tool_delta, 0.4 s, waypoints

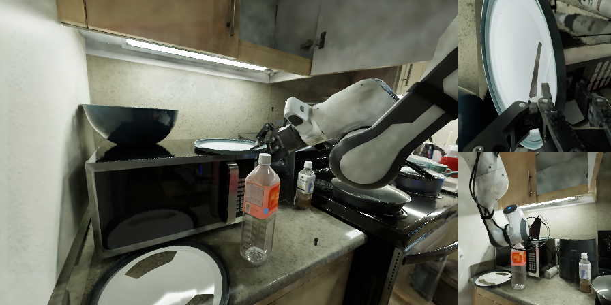R 93 120 568, -60 52 61, 37 85 -37, 33. Camera 404, 1 21 98, 100 -5 0

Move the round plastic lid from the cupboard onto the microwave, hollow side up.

R498499500500500500509
